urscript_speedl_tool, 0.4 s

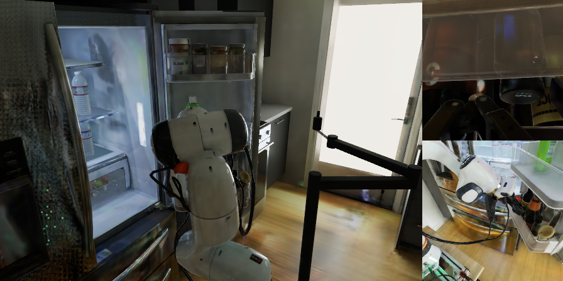R -23 642 1171, 2 74 67, -100 1 3, 57. Camera 789, 0 34 94, 100 0 0

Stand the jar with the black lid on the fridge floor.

speedl(in_tool([-0.001, 0.000, 0.001, 0.01, 0.00, 0.01]), a=5)
rq_move(216)
